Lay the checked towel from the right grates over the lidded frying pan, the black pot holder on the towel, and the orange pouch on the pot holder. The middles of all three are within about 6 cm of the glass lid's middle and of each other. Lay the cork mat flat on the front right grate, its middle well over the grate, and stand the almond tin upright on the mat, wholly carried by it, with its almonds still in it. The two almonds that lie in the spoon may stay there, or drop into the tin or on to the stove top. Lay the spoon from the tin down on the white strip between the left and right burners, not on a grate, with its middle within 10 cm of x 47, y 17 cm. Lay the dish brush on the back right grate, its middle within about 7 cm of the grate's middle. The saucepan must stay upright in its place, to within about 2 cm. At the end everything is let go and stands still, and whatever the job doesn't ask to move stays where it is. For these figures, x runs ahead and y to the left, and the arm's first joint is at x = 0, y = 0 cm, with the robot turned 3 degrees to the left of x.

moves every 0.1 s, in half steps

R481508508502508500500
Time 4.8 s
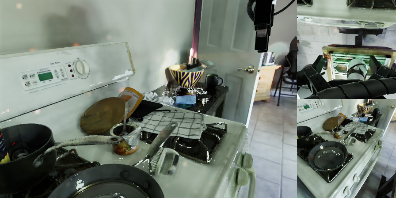C522 R562521365500598479551518584088e660460314

R464516516502514498500
R424532534506532497489
R391544547507544495489
R359554560509556493482
R340558570509562491491
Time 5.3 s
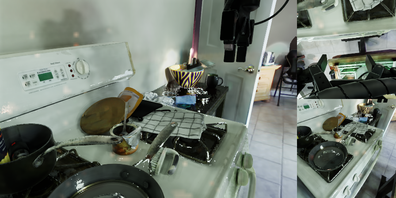C522 R547528372497599484568514572073e650459318

R329560579509566491484
R324560582509568491491
R326560586511568489484
R326560588511568489491
R326558590513568489484
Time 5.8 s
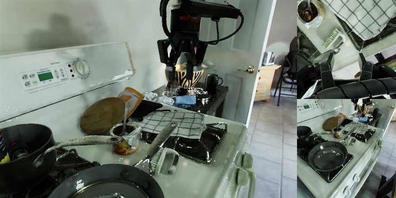C522 R518541384497600492592506538050e625461332

R324558590513568489492
R332562583511562491487
R337566577511556493494
R362570566509540495494
R383572558507528495500
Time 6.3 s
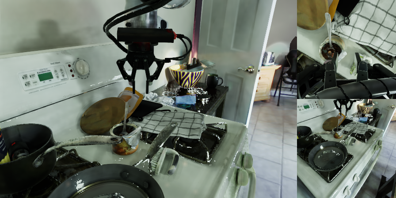C522 R491554396499600498600501505036e601474345

R415558545504516496500
R440542536504510496500
R463518524504506496500
R480500516504506496500
R491488511504504496500
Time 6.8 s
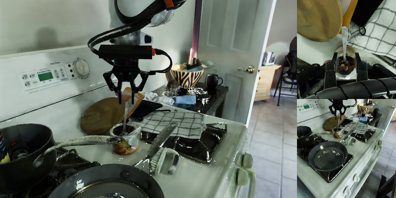C522 R482563401499600498600501501036e591484350

R497486508504504496500
R501488506504502496500
R506492505503502494500
R504494502
R502498502
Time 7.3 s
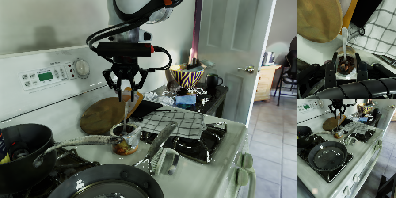C522 R482561401500600499600500500036e590484350

hold
hold
hold
hold
hold
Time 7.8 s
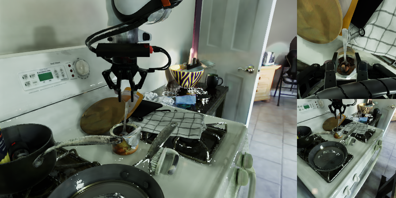C522 R482562402501600500600499499036e589485350

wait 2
R500514498
R500530498
R500548498
R498564498
R496564500
R496560502
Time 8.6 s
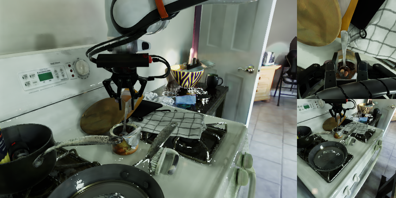C522 R482570401503600499600497500036e588487351

R496548502504500504500
R498536502503500506500
R498522500503500506500
R500512500
R500504500
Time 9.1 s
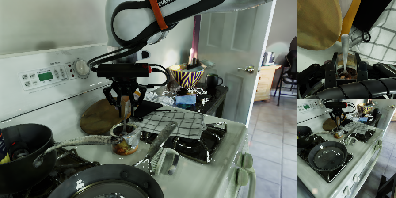C522 R482575402502600499600498500036e587488351

hold
R500502500502502504464
R504502498502502502464
R506500497502500502466
R506496497500500502475
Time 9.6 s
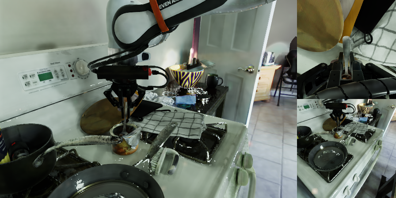C522 R481576402500600500600500499012e587487351

R506494497500500500484
R504494496500500500491
R501488506500500500491
R498484516500500500491
R499478526
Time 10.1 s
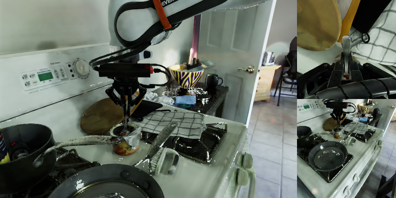C522 R482574403500600501600500499009e589486350

R497474532
R496462534
R496454534
R497434532496496498491
R497418532494496497491
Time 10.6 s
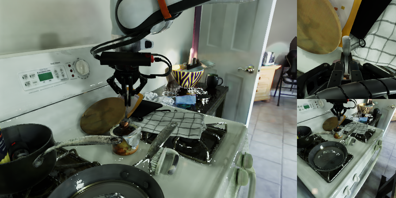C522 R482566408499600502600501497009e589486351

R506412523494496497491
R513410513494496497491
R516430504494494497491
R516446498494494497491
R512470497494494497491
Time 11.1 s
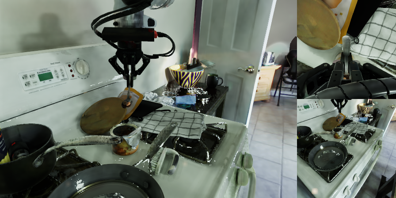C522 R485551410499600503600501497009e591484351

R508488499494496497491
R504498500494496497491
R504502500492496497491
R504502500492496497491
R502502500492496497491
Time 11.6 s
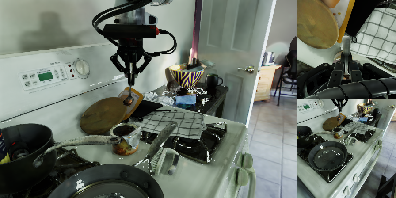C522 R486550410500600502600500497009e591483351

R498502500494496499491
R492502499
R490504499
R490504499
R492504499
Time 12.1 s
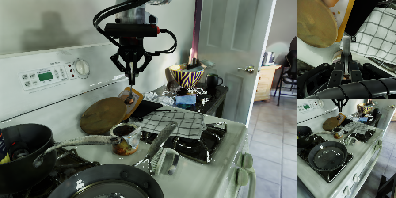C522 R486550410500600500600500499009e591484351

R494502499
hold
hold
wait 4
R520498484498508500491
R535496470498514502491
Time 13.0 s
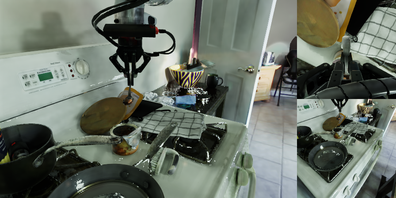C522 R485551409500600499600500498009e592484351

R573494441494528503491
R603488416493540505491
R634484395491550509491
R655482382491556509491
R668492371491560511491
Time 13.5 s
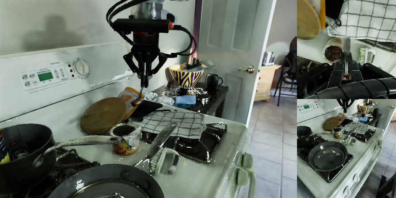C522 R499548396497600492597501474009e606471343

R673502367491562511491
R667520361491564511491
R660532356493564511491
R644546356493562513491
R632552357493560513491
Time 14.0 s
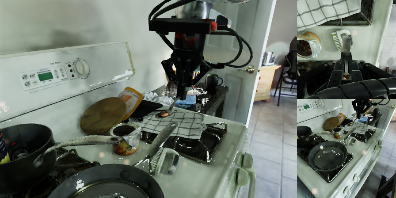C522 R523550371490599486581500442009e633459327

R612560375495556514491
R596564391495552514491
R567580419497550512491
R547596439497548512491
R520612462497544512491
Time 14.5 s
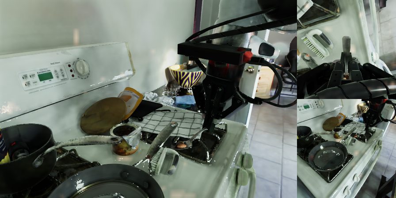C522 R534563353481597486561500421009e648459317

R502624478495542510491
R491618491497536508491
R482612498497530506491
R478598502498522504491
R477584504500518504491
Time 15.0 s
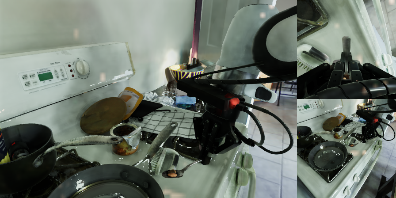C522 R532582351476596486547499412009e641458320

R481568504500514502491
R485556505502510502491
R489538505502508504491
R491526505504506504491
R494516503504504504491
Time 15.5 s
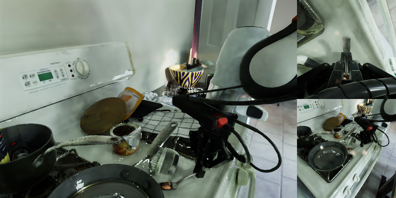C522 R530591351476596486543498410009e632459324

R496508504
R498504504504502504525
R498504504504502504525
R500504504504502504525
R500504504504502504516
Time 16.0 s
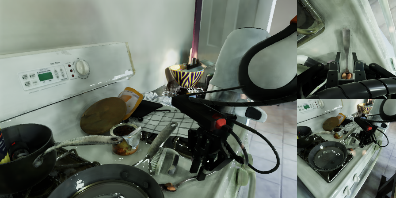C522 R529591351475596487542498409030e632459324

R502506504504500502508
R506506503
R508506503
R508502503
R506500503
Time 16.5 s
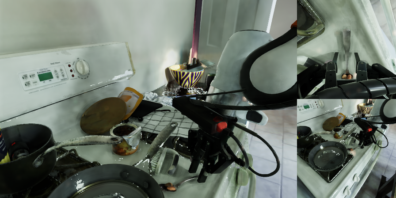C522 R530592351474596488542500409033e631459324

R504498502
hold
hold
hold
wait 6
R506476501
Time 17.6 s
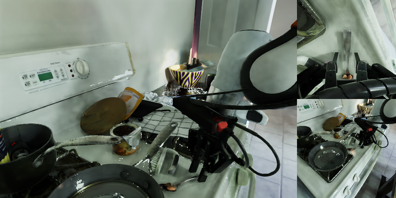C522 R530592352474596488542500409033e632459324

R510456501
R516428502
R524406503
R527410511500494502500
R526422521501488508500
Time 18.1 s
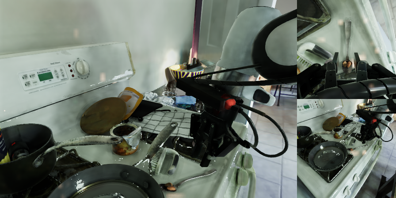C522 R530579352471595488544502410033e642458320

R526442537506472517500
R527462547509460525500
R527468553509448533500
R520468556510440539500
R516464560514436544500
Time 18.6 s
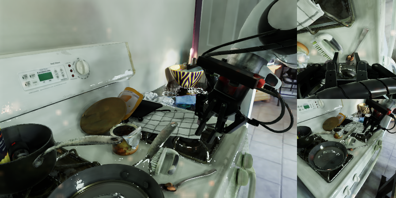C522 R534571363457589484566519427033e652459321

R514462562513434546500
R512460558513434546500
R510456557513432546500
R503454567513432548500
R500456576513432548500
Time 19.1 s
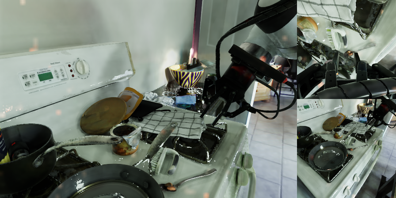C522 R539564375442576470580547463033e656460328

R498470596513432548500
R494488616515434546500
R491512640517434544500
R487532658520434540500
R484548669522432539500
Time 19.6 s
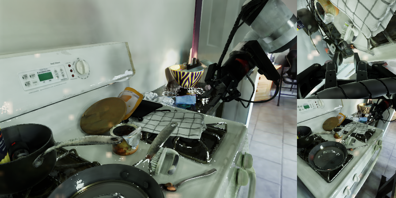C522 R543557393434556450565576499033e641461339

R483562677525430535500
R484574671523430531500
R489588664519432526500
R490592638514438524500
R489586620510446521500
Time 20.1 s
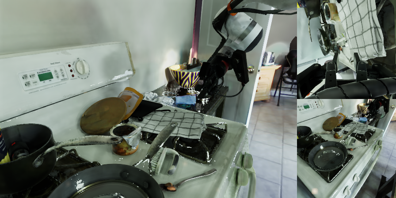C522 R543563420443550435539586532033e607478360

R487594585504456517500
R486600559503466512500
R485592531499476508500
R485580512496486504500
R487552507494492501500
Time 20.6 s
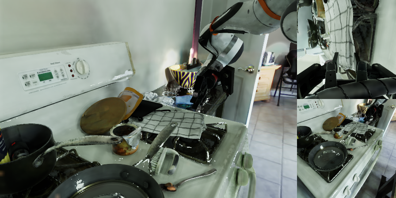C522 R541577428451549428527587541033e599494373

R493530505494496501500
R497516510
R499510510
R499512508
R499512506494498501500
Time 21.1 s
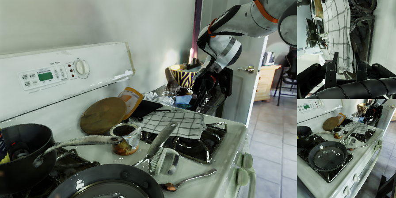C522 R540579428451549427526587541033e599496374

R497514506
R498514504
R498510504
hold
R498496500
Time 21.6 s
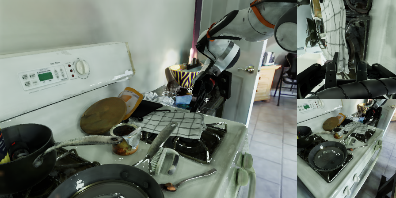C522 R540581429452547426525588539033e599499377

R498494500
R500494498
R500496498
R500496498
R500496498
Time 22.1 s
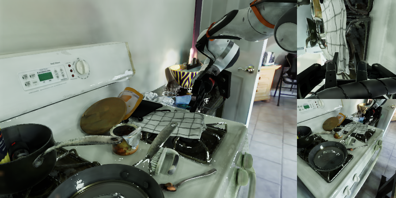C522 R540581429452547426526588539033e599499377

R500496498
R502496498
R502496498
R493502487
R486508476
R477514467
R470518459
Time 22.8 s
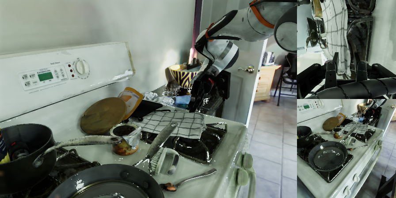C522 R539581427453546425526589538033e598499376

R472518463
R475516467
R480512476504506500500
R484508480504506500500
R487506487504506500500
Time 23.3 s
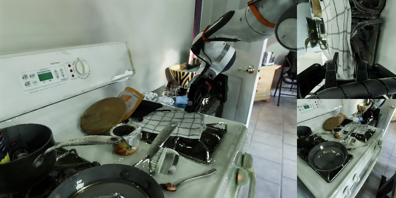C522 R535583421453546424526589538033e596497373

R491506491504506500500
R492506495504506500500
R494506497504504500500
R494508497504504500466
R492508497504504500466
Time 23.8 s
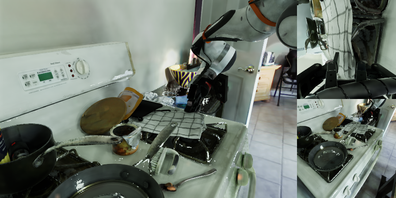C522 R535583421453546425526589538027e597496373

R494506497504504500468
R496502496504502502477
R498500498502502502487
R500500500502500502490
R500494502492500503491
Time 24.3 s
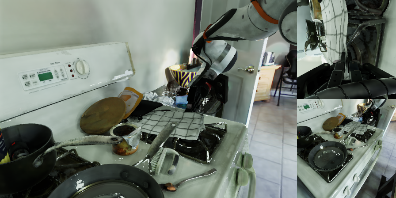C522 R534583420451547426527588538008e597495372

R502488502481500504492
R504476502465502506492
R508464503453504507493
R511462509445502508493
R515464514443502508495
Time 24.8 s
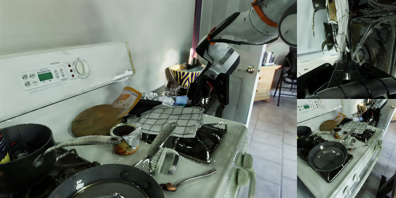C522 R533576418445528421523596518004e600497376

R521474512451498507495
R527480507459496504500
R547484491474494503497
R563482476482492502497
R582478462488494501497
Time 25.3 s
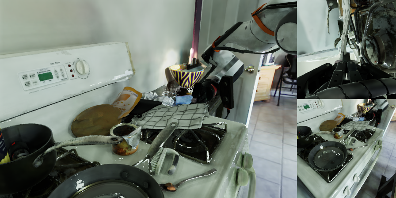C522 R538574417443511419521598499002e603500381

R602476450492492501497
R602458444495494506497
R595444442499496508498
R570418445501498514498
R548400447502498518498
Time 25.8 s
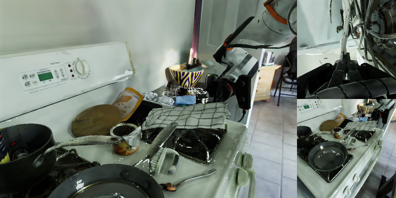C522 R551568410442508419517599498002e607491377

R531388449504498521498
R526384448506498523498
R523402456506496519498
R524422464505496515498
R525452476503496508498
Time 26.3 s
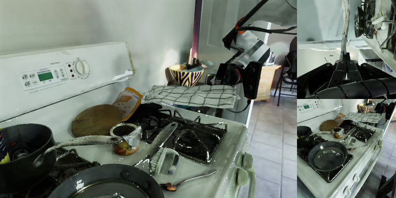C522 R551550403441504420505600501002e613480369

R524478486502496504498
R523494492
R523500496
R520502500
R520500502
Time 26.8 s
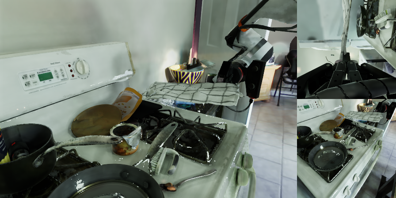C522 R552549402440504420504600502002e615478367

R516498502
R512494501
R506494501
R502496502
hold
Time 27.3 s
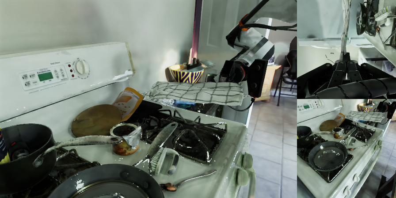C522 R554548401442504419504600502002e615478367

hold
R500502504
R500504502
R500504502
R500506502
R500504502
R500504502
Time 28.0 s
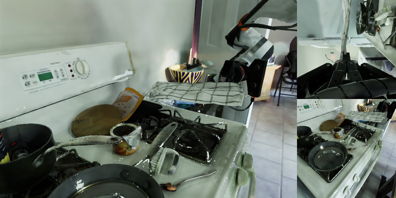C522 R554549401442504419504600502002e614478367

hold
hold
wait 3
R492496481500504500498
R486494460500506502498
R469490414502514502498
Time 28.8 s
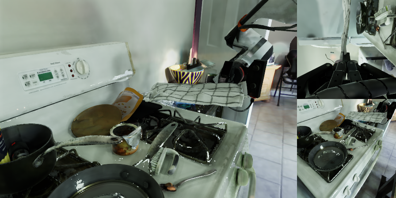C522 R554549400443504418504600502002e615477365

R453484374504520502498
R436478340506526503498
R431470318506530505498
R428468307504528504498
R428472305502526502498
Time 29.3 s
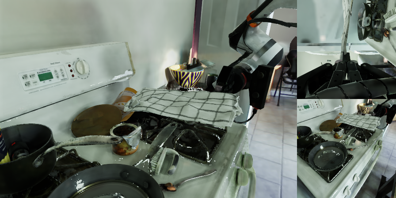C522 R541548375436505424502600505002e623466349

R424478309502522500498
R421484315500518498498
R420490321498514496498
R420494327499512494498
R419500333499510494498
